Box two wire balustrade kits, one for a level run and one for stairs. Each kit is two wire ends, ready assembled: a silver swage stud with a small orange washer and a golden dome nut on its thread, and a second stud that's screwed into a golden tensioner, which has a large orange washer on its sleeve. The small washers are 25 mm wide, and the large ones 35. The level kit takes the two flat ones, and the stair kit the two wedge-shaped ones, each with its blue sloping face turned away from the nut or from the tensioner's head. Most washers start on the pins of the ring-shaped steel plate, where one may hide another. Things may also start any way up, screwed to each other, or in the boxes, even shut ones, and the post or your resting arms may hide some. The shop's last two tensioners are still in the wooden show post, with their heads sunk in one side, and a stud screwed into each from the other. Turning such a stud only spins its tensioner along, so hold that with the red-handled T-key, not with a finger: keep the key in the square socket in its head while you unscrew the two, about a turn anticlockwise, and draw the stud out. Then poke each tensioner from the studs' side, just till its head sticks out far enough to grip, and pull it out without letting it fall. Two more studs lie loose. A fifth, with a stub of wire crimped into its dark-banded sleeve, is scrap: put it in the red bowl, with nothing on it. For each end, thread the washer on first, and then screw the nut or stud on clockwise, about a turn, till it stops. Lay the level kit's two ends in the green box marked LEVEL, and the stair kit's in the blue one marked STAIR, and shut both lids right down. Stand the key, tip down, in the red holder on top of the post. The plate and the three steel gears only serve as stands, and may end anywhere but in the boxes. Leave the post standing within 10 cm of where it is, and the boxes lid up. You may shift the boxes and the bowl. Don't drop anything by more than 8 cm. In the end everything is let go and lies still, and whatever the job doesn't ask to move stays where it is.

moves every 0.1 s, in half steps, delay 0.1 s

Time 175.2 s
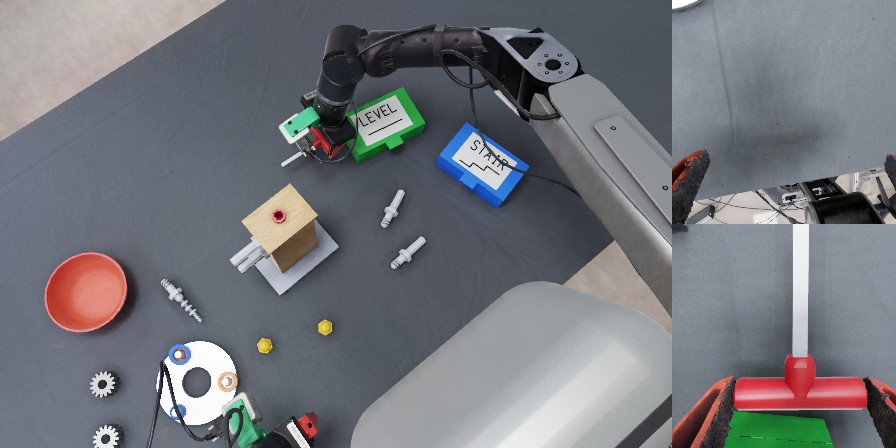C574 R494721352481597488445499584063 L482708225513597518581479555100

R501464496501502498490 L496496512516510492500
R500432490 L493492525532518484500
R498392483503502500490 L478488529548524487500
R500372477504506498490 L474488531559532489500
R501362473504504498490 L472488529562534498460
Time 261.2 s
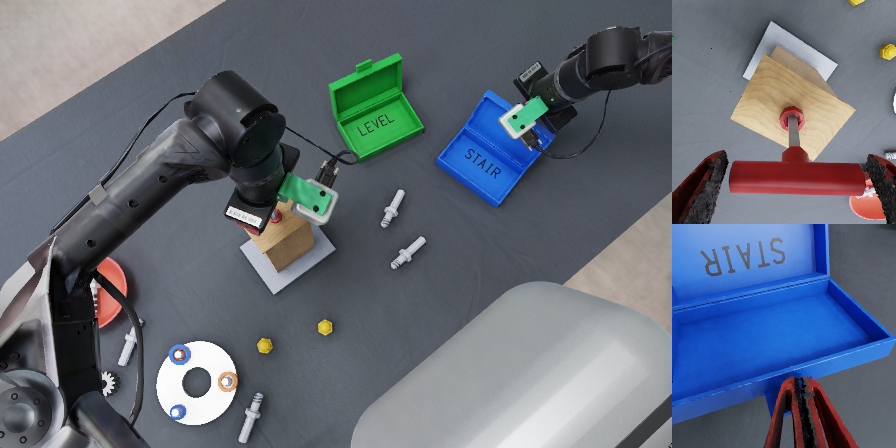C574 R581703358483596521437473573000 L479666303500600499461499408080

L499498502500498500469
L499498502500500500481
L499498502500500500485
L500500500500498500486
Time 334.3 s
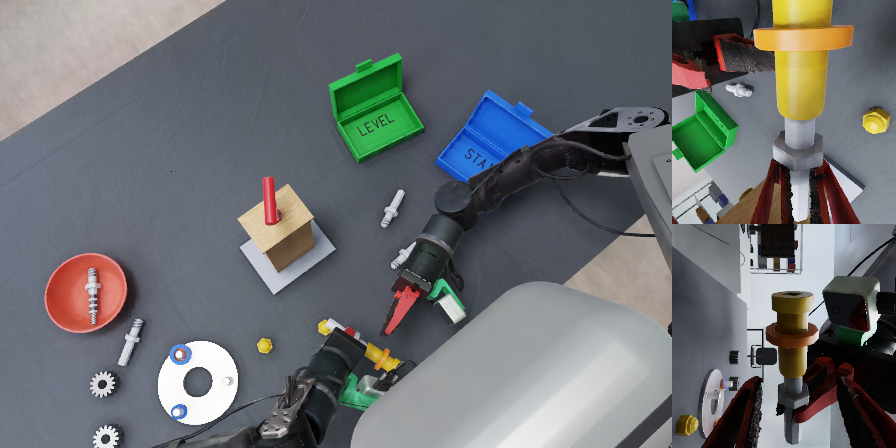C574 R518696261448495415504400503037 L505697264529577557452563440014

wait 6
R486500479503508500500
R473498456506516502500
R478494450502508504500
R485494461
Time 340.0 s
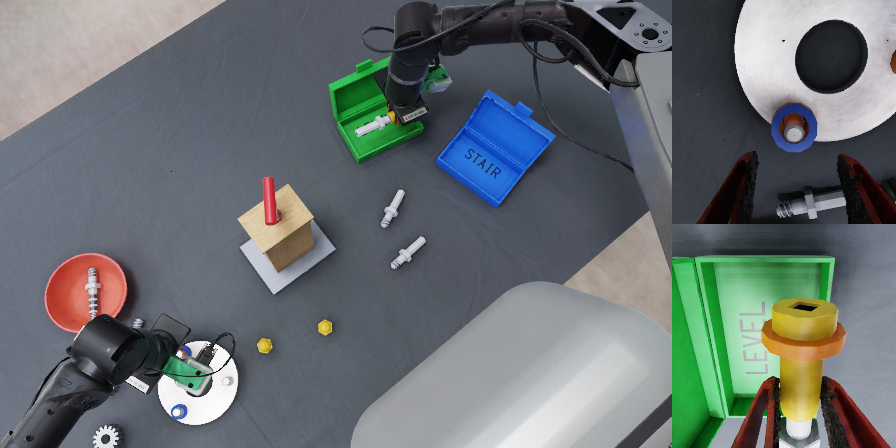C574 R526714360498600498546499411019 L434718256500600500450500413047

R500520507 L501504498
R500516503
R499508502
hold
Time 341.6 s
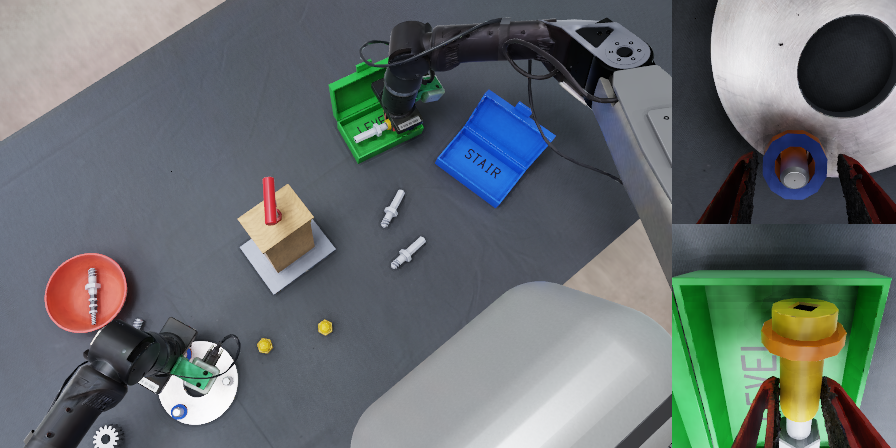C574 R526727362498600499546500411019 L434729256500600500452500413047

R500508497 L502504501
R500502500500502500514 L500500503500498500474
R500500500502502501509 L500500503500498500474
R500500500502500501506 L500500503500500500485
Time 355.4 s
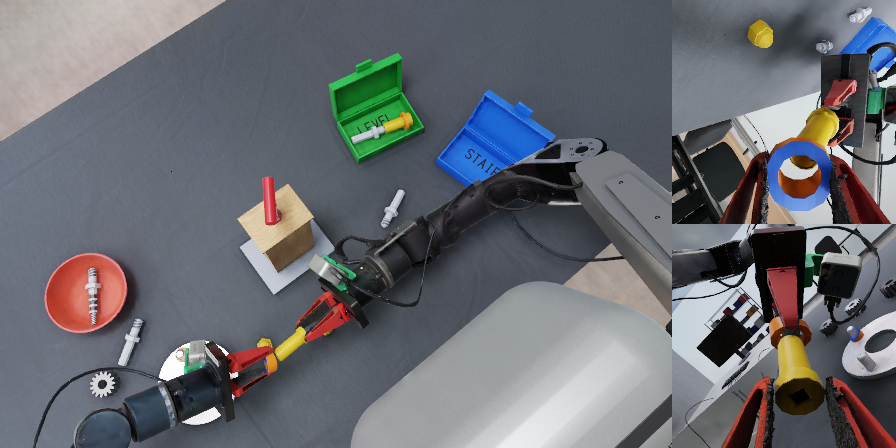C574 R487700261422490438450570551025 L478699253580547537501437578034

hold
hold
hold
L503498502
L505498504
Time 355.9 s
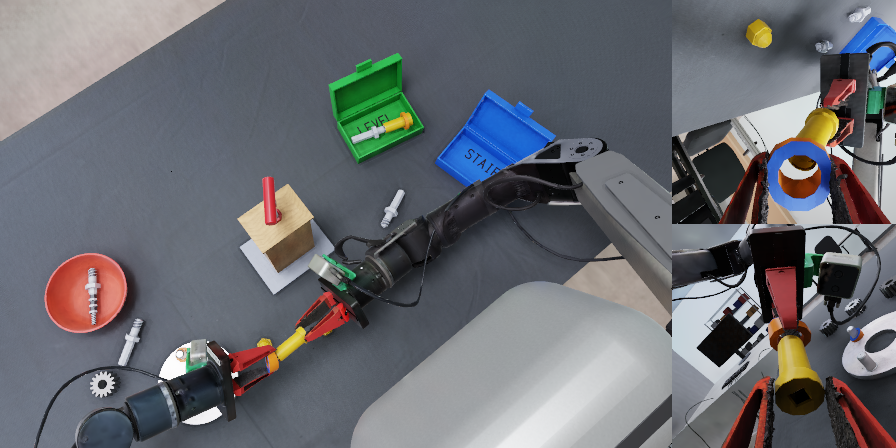C574 R487700261422490438450570551025 L478699253580547537501437577034

L505498504
L506500505
L503502502
L501502498
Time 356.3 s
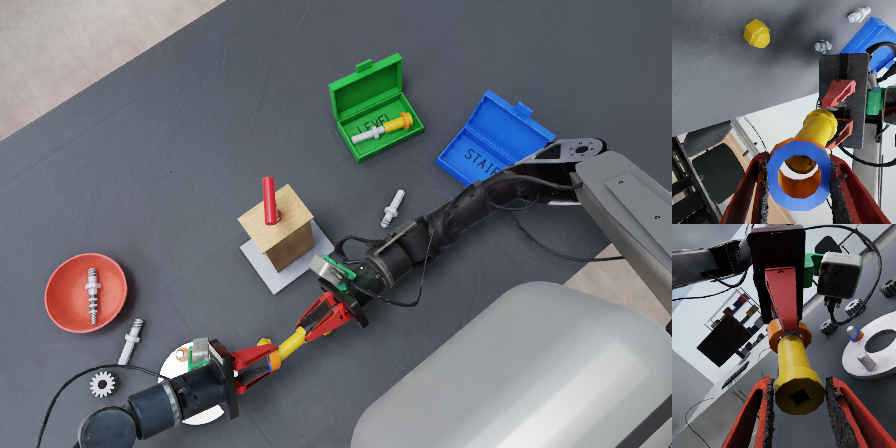C574 R487700261422490438450570551025 L479699254580547538501437577034

L498504496
L498504496
L500504497504496495490
L501502498506492492490
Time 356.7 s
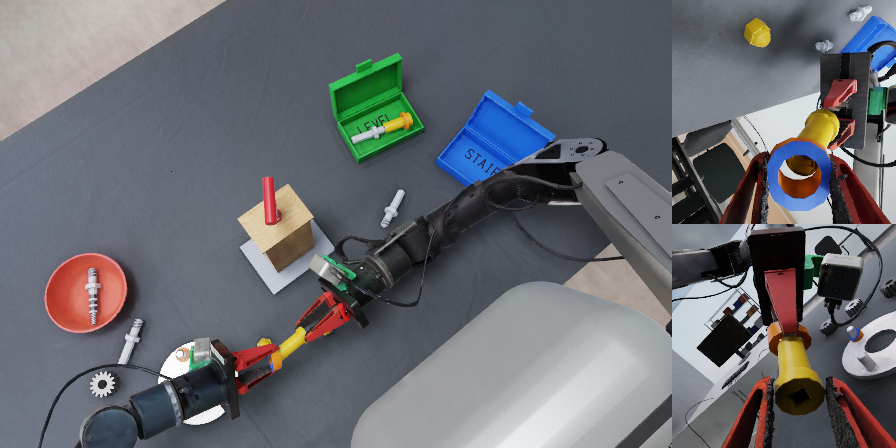C574 R487700261422490438450570551025 L480699254580546538501436577034

L501504498507486488490
L500504497510484487490
L501506496510484487490
L501504496510484487490
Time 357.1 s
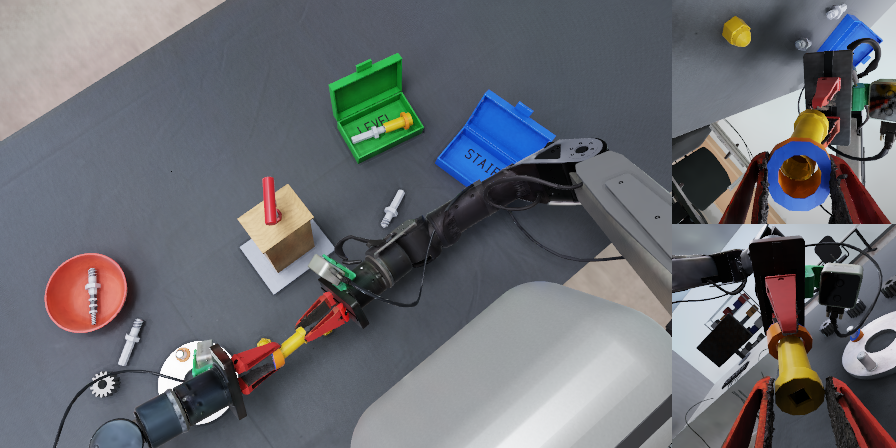C574 R487700261422490438450570551025 L480699255580537548490430571034

L501504496510486487490
L502506497508486486490
L501508498507486488490
L500508500506486489490
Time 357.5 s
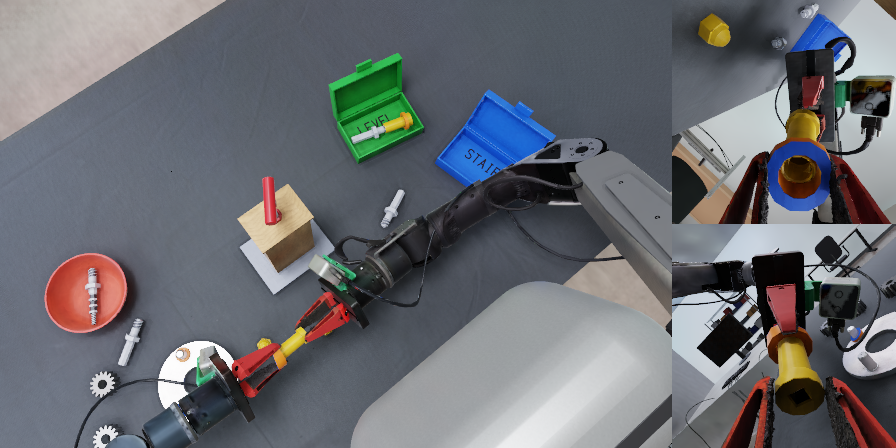C574 R487700261422490438450570551025 L481699255577525558478425563034

L501506498505490491490
L503504500505492491490
L502504497504496495490
L502504497
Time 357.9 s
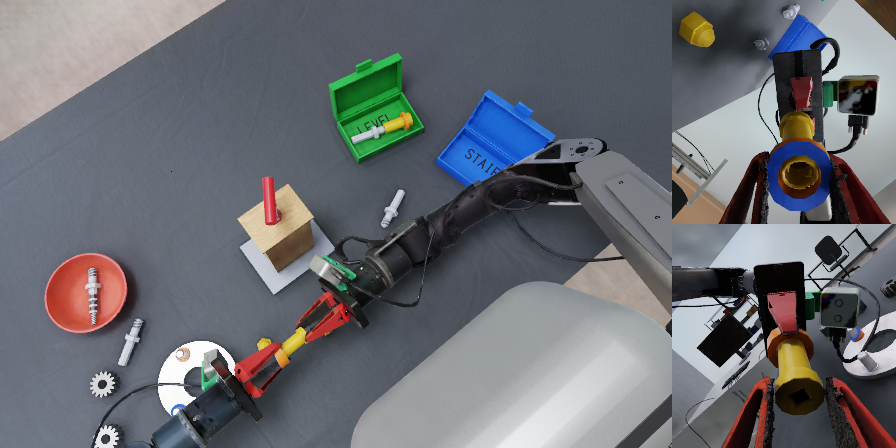C574 R487700261422490438450570551025 L482699256575518564469424557034

hold
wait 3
L510500507
L521500516500504500490
L526502522499506502490
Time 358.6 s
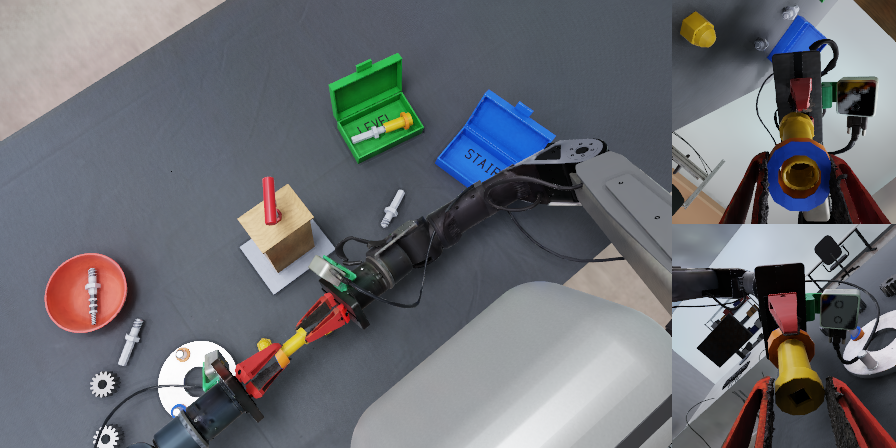C574 R488701260422490438451570551025 L482700256574518564469424558034

L526500528
L518498519
L508496509
L499496504500502500524
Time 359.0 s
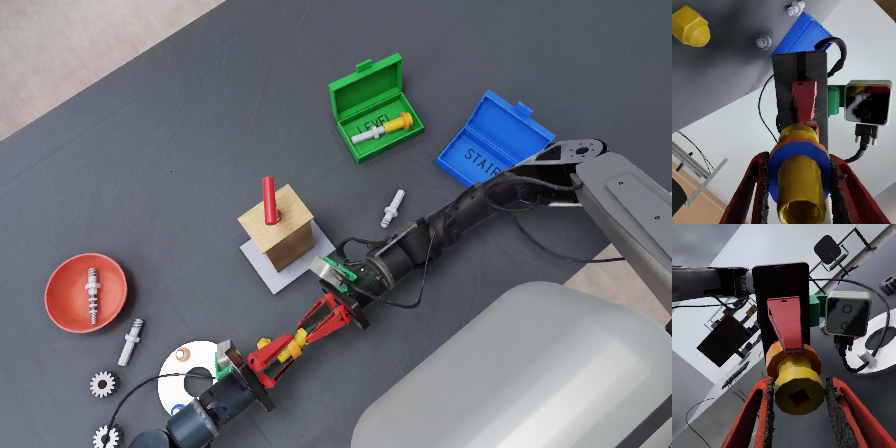C574 R488701260422490438451570551025 L486701259576519563470425559034

L499496504500500500524
L498496506502500501517
L499496502
hold
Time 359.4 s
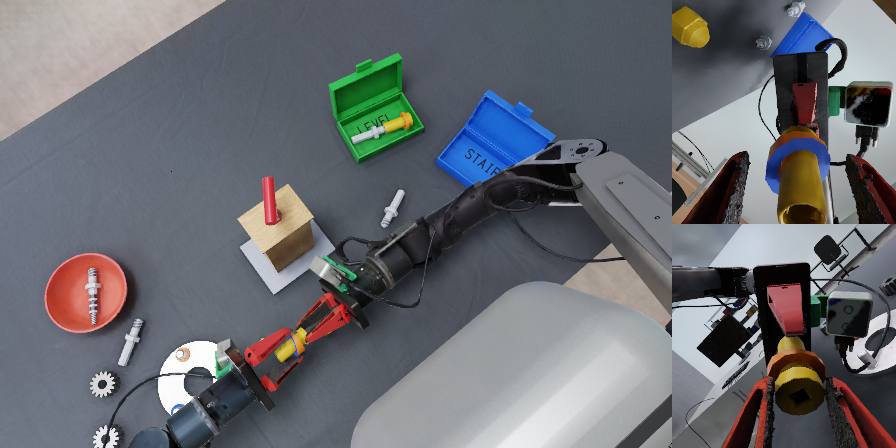C574 R488701260422490438451570551025 L486701259576519562470425559056

hold
hold
L483496487
L464492472
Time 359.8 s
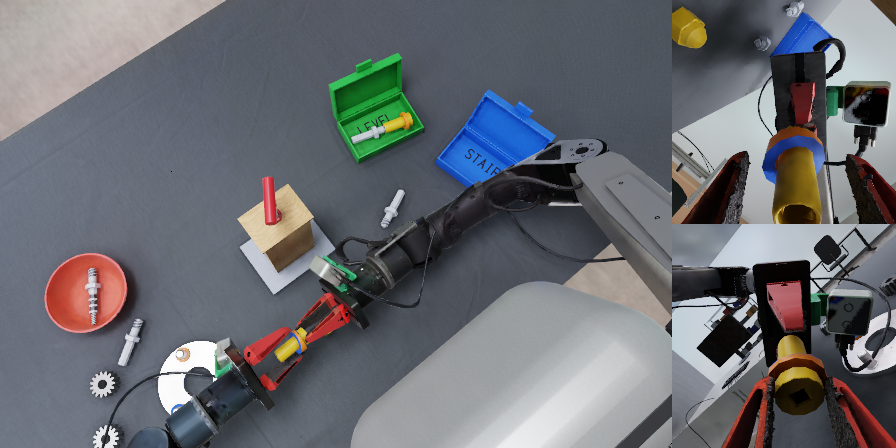C574 R488701260422490438451570551025 L486700259576519562470425559056

L451492465
L445496463
L465498476
L483500492
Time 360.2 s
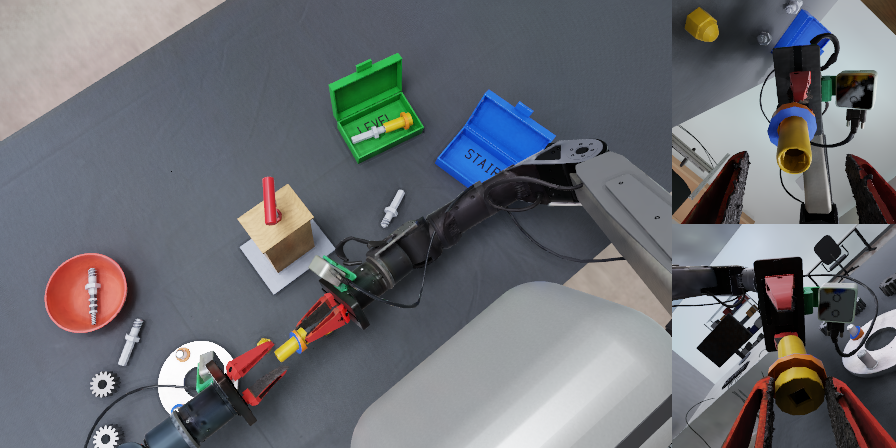C574 R488701260422490438451570551025 L479699254576519562471425559056

L494500498
hold
hold
L472504494502510514500
L445508486506522528500
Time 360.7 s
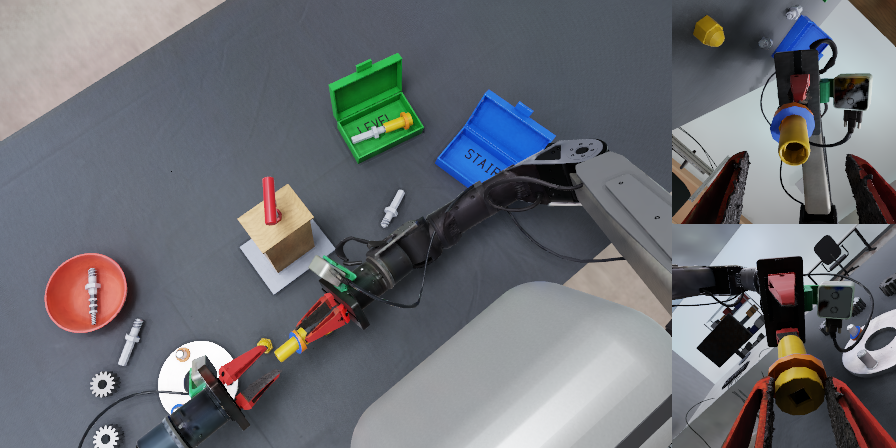C574 R488701260422490438451570551025 L477699252576520561472424559056

L413516499514538551470
L399524510517550563470
L391524524519554570482
L398522528519556570500
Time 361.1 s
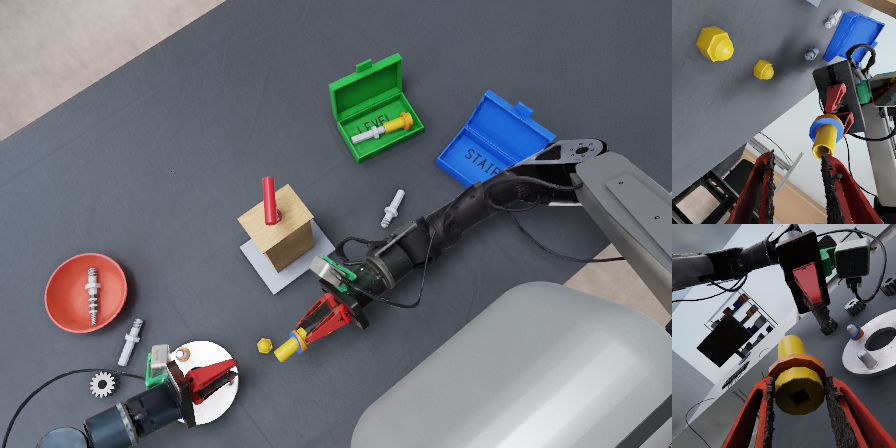C574 R488701260422490438451570551025 L460703250580544541517418554028

L398524528519556570500
L398524528520556569500
L399524526519556567500
L401524524518554569500
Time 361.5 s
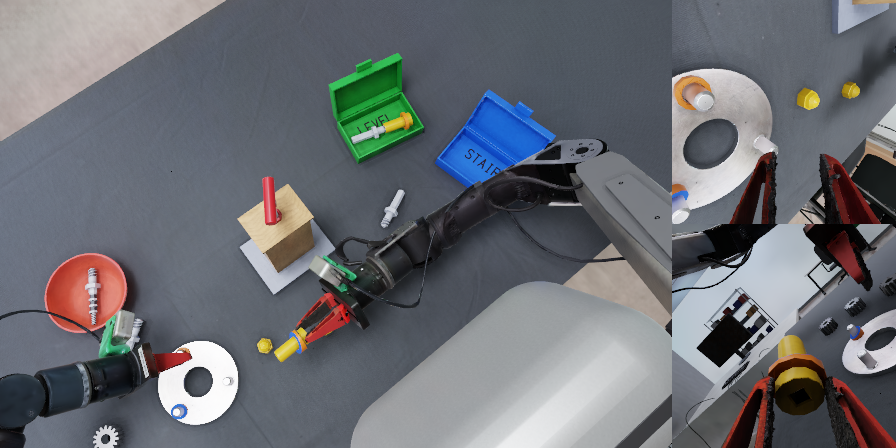C574 R488701260422490438451570551025 L439709254562576520572435525027

L402526523518554569500
L403526521516556568500
L417526517513548558500
L432526516512542550500
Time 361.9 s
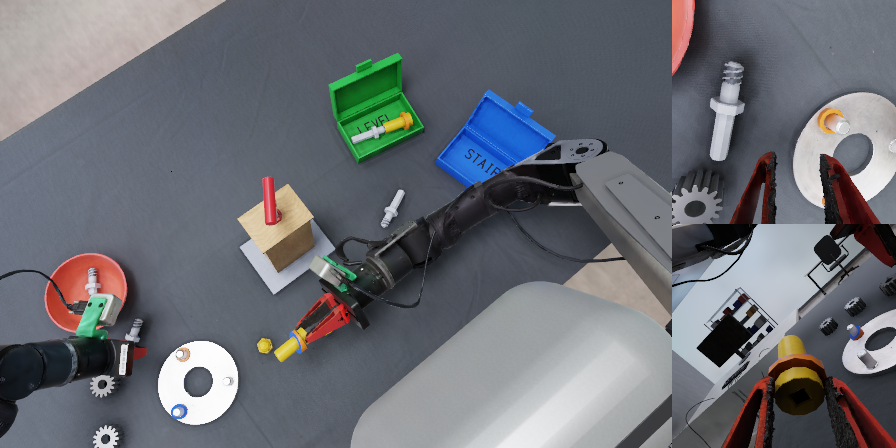C574 R488701260422490438451570551025 L418715258525596513596477487027

L457526510510528533500
L479524504505518519500
L491526498501508508500
L497526498
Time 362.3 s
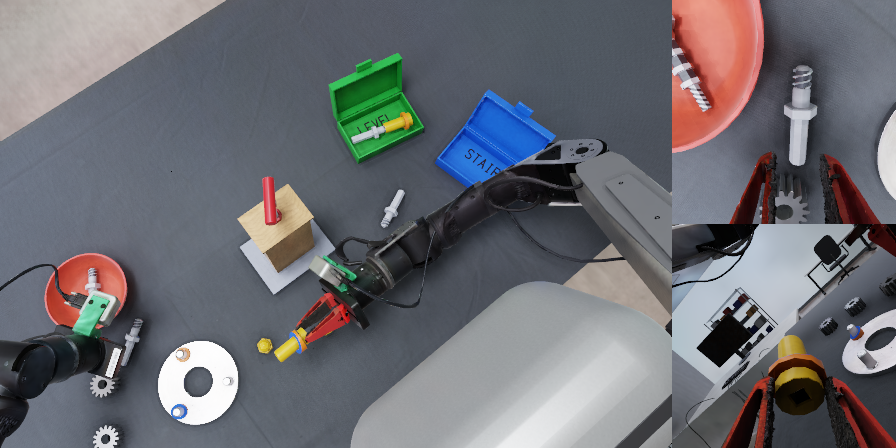C574 R488701260422490438451570551025 L409718259505599515595500469027

L503518500
L503512500
L503506500
L503506500
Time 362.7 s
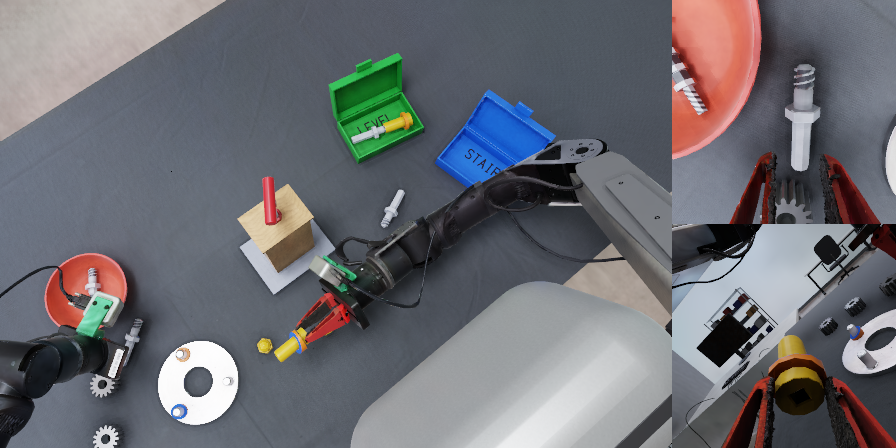C574 R488701260422490438451570551025 L409720259505599515595500468027

L503506500
L503506500
L503504500
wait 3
L503524500494498501500
L507546500488496503500
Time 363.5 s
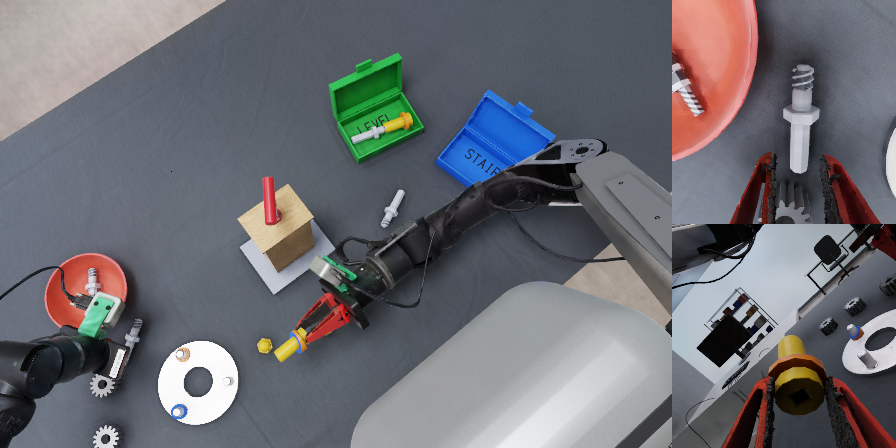C574 R488701260422490438451570551025 L409722259505599515595500468027

L512554501488498503500
L513548503489500501500
L504534501494500501500
L502526501
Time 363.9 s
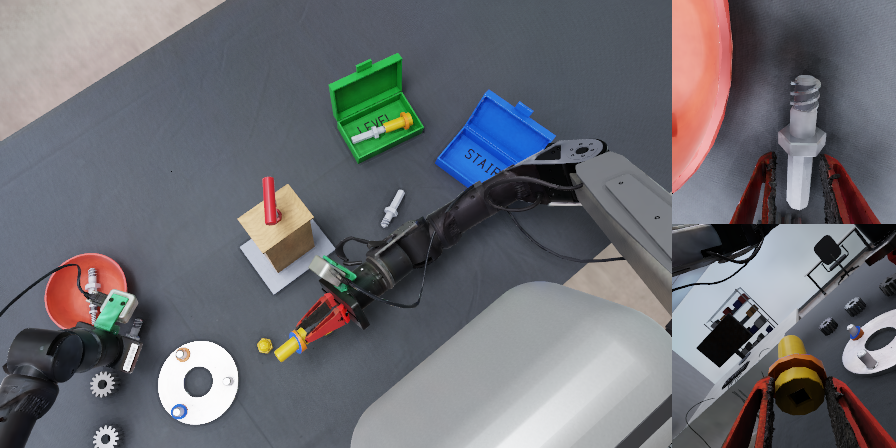C574 R488701260422490438451570551025 L410730260503600509595500469027

L501512498
L501504498
L500502500500500500474
L500502500500500500474
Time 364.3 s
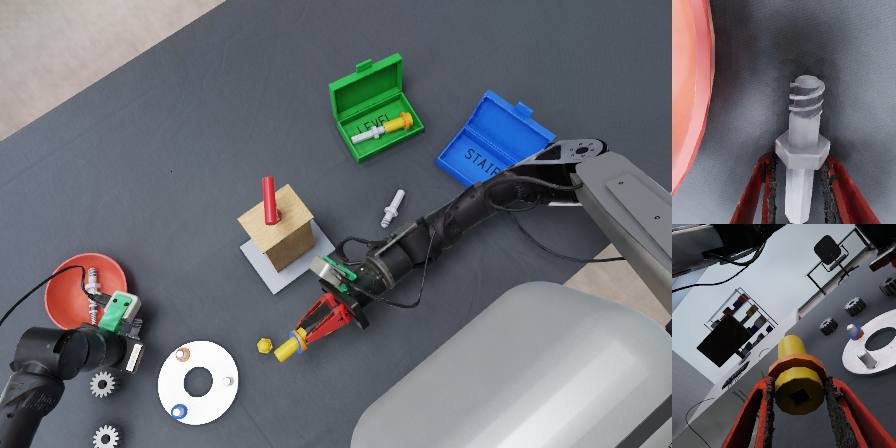C574 R488701260422490438451570551025 L410733260503600508595500469021

L500502500500500500487
L500502500500500500487
L500502500500500500487
L500470497
L500438497
L496444502
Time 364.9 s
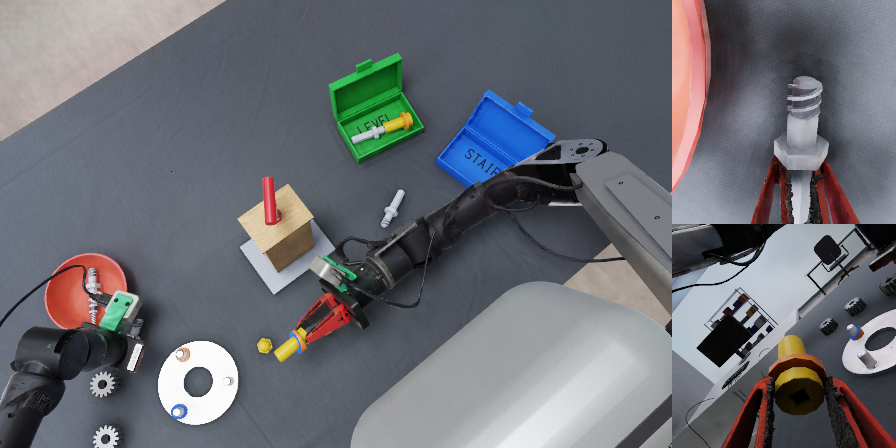C574 R488701260422490438451570551025 L411731260503600508595500468014

L486464502
L492488497
L495494496
L498494499
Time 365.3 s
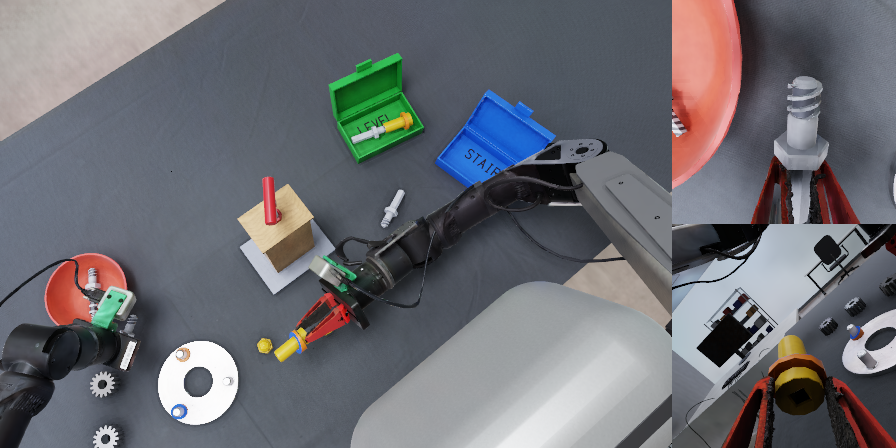C574 R488701260422490438451570551025 L410726261502600509595501468014

L498492499
L498496499
L498496499
L497496500
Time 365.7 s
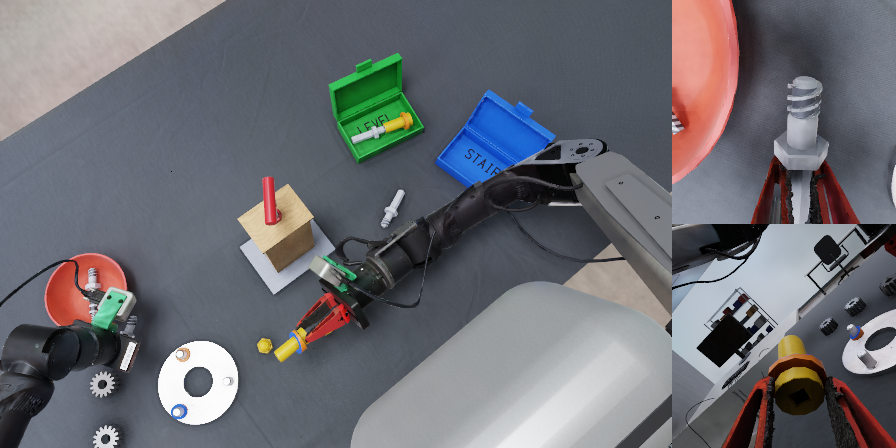C574 R488701260422490438451570551025 L410726260503600509595500468014

L499496502
hold
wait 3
R501502508515504514490 L520480507504512505490
R504504518531510529490 L536462515506524512490
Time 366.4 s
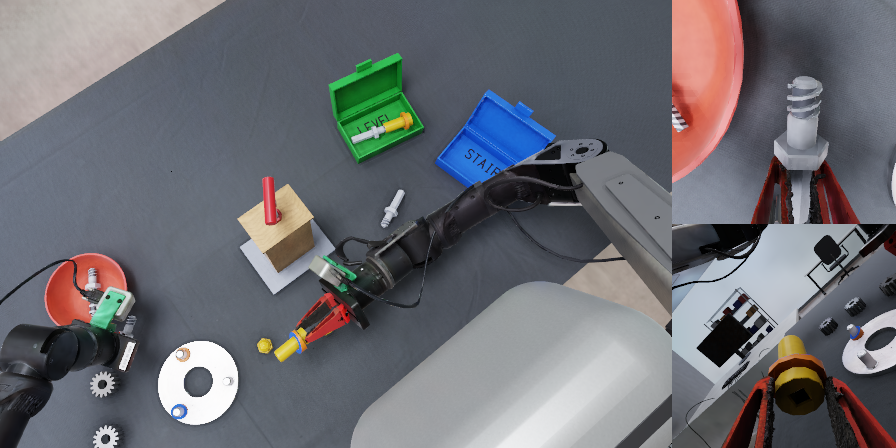C574 R488701260422490438449568553025 L411725260502600509595501467014

R507502520542516540490 L570450531513544520490
R509504525550522543490 L592450541517558523490
R511504519551524545490 L610454541519564525490
R512502517551524545490 L610456541518564526490
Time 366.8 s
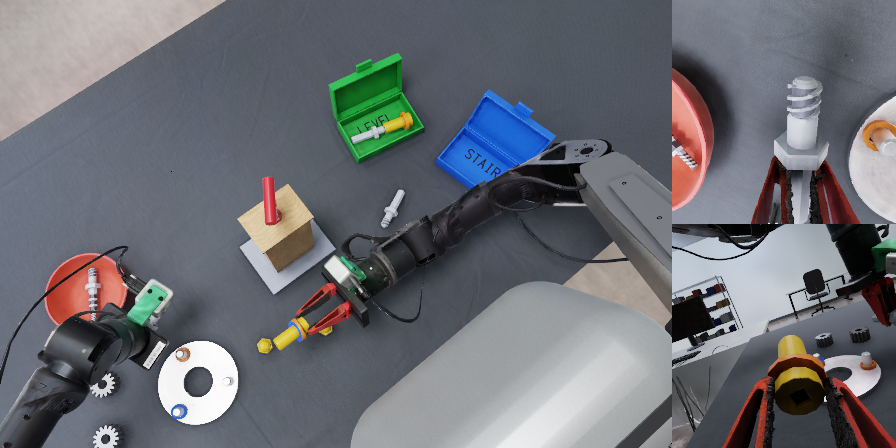C574 R488700265418486444443527577025 L424716266492598518579517442014

R512500517551526542490 L612456541518564526490
R512502517552528540490 L616458543519564525490
R512504517553530536490 L615458541517564523490
R512504517556532533490 L615460541516564525490
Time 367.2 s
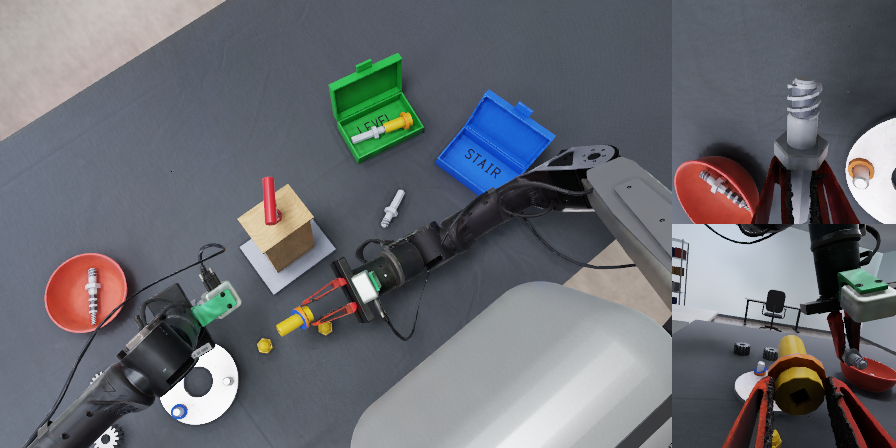C574 R489700269413480454459475588025 L444707274485592535543538418014

R511502516555532530490 L603466536514554521490
R511502519558534529490 L591472529513546515490
R509502517559534525490 L553486516507526508490
R509504517560536521490 L524498505502510501490
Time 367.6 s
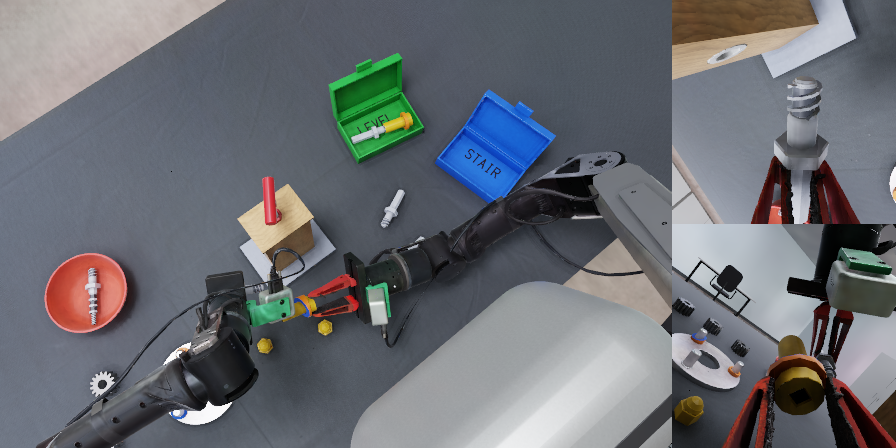C574 R490701273409477466491431572025 L462699280487586548507550413014

R509502517562536518490 L506504499
R511504519562534515490 L503504500
R509502517564534512490 L501504498
R508502519567534508490 L501504498
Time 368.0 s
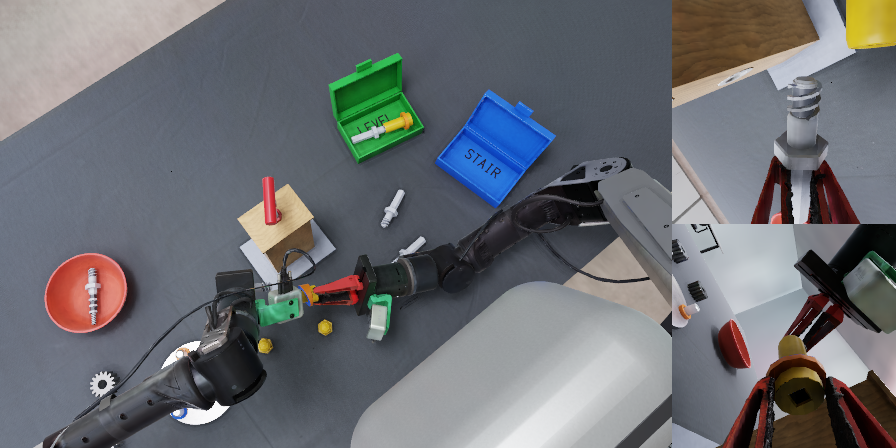C574 R491701277405478480516406530025 L464699281488586549504550414014

R503500515562530505490 L501504498
R497498513559526502490
R488496509532514502490
R484496505506504502490
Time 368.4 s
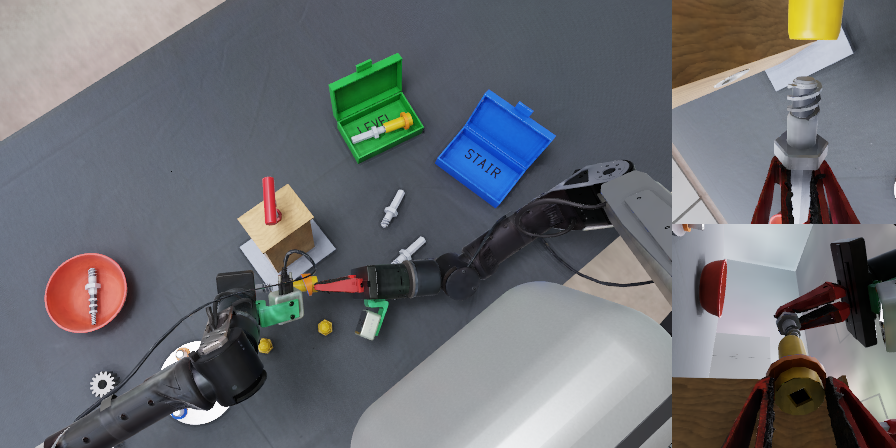C574 R491701281402481490520404483025 L464699281488586549504550413014

R488496503
R492496501
R497496500
hold
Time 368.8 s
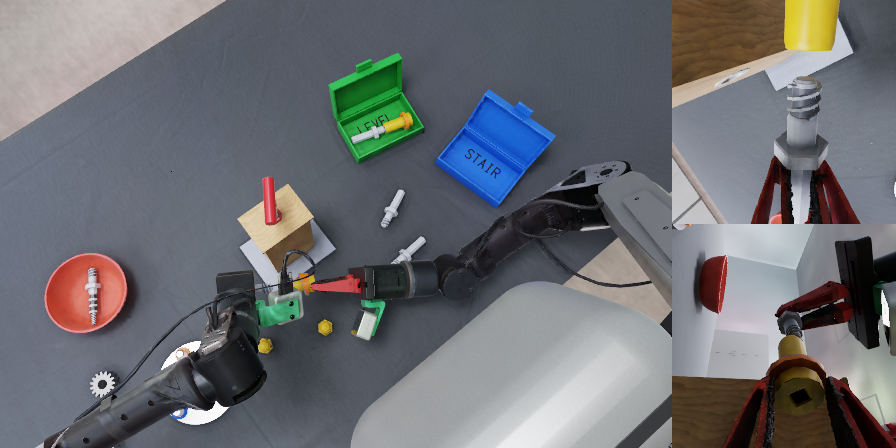C574 R490701281402481491521404482025 L464700281488586549504550413014

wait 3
R496500499501498506490
R494504498499498512490
R494504498500498507490
R496504495
R496502495
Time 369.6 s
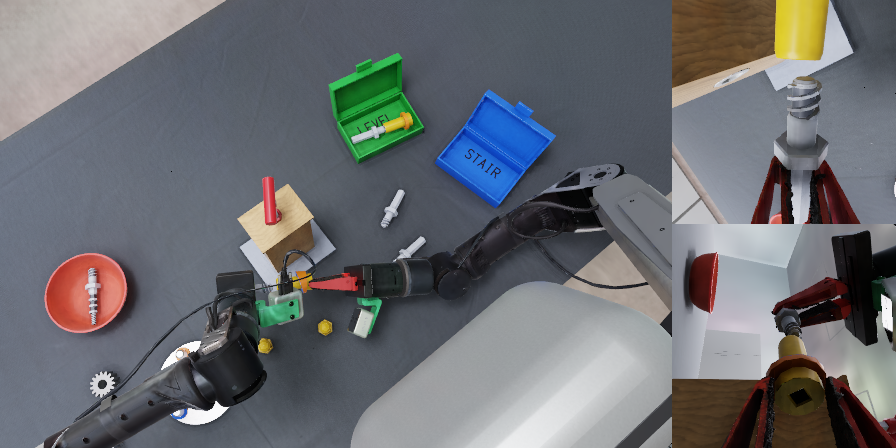C574 R489701282403476490525405482025 L464700281488586549504550413014

R492500497
R495500496
hold
hold
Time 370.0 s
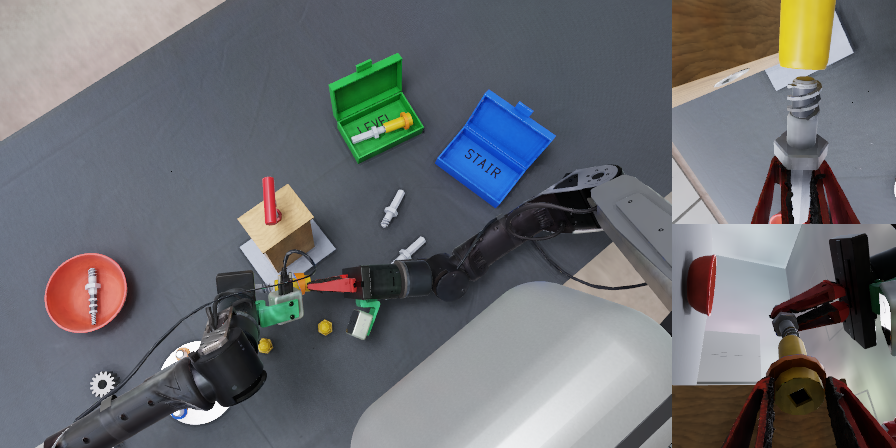C574 R488701281404476490526405483025 L464700281488586549504550413014

hold
R504502498
R510502497
R510502497
R507502498
R500500497
R494502498
R490500497
R487498497
R486500495
R485498496
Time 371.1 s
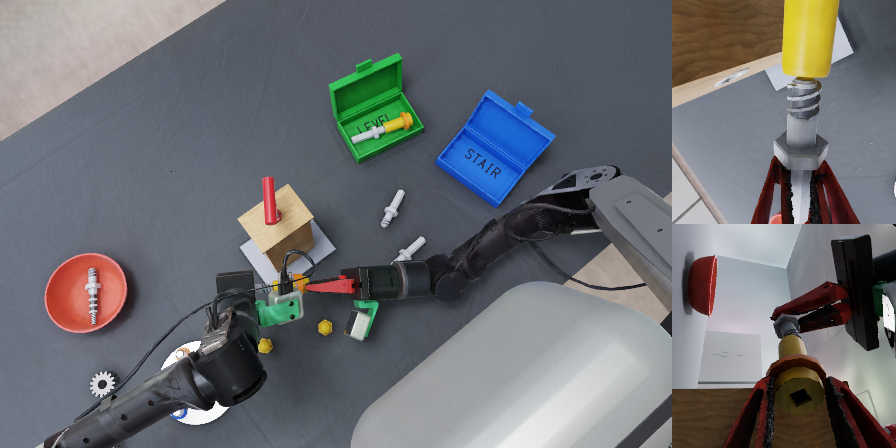C574 R487701281403476490526405483025 L464700281488586549504550413014

R491498495
R495498496
hold
hold
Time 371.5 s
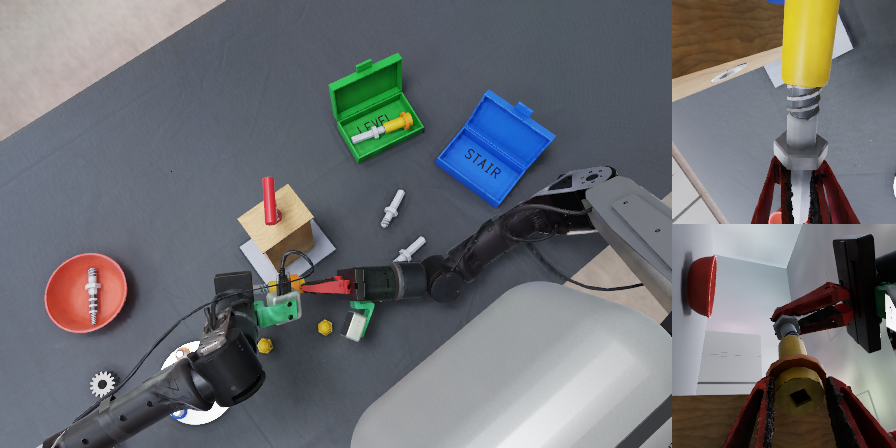C574 R486701280403476490525405483025 L463700280487586549505550413014

R501498498481496498490
R504498498461494495490
R503498500427488490490
R501498498403482486490
R500496500397480486490
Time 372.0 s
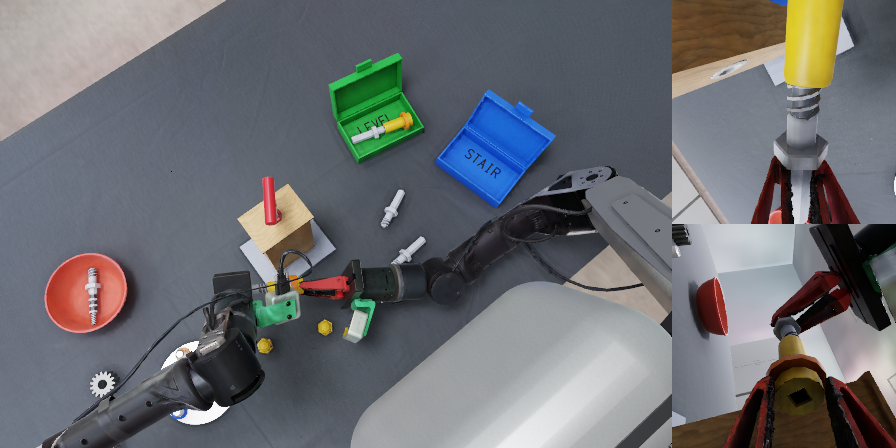C574 R486701280403478492520405523025 L462700280487586549505550413014

R502496501397482486490
R502496504398482485490
R502496504395480485490
R502498504397480486490
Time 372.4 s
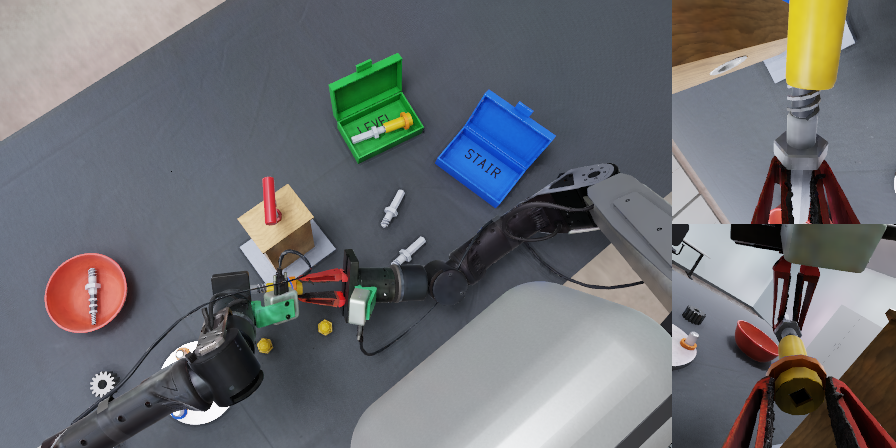C574 R485700280402482494504449586025 L462700280486586549505550413014

R502498504398480485490
R501500506398482485490
R500502507399482483490
R500502507403482486490
